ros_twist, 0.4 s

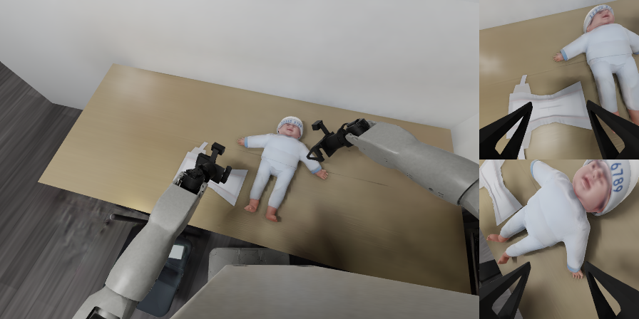R 555 -253 168, 7 42 -90, 67 -69 -27, 89. L 486 146 190, 60 -29 -74, -47 -88 -3, 89. Base. Head 0 66. Camera 161 61 976, 40 0 -92, 1 -100 0

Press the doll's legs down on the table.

right_twist: {linear: {x: 0.012, y: -0.126, z: -0.076}, angular: {x: 0.04, y: 0.03, z: -0.13}}
right_gripper: {position: 0.090}
left_twist: {linear: {x: -0.060, y: -0.123, z: -0.034}, angular: {x: -0.01, y: 0.06, z: -0.11}}
left_gripper: {position: 0.089}
cmd_vel: {linear: {x: 0.000, y: 0.000}, angular: {z: 0.000}}
head: {pan: 0.00, tilt: 0.00}
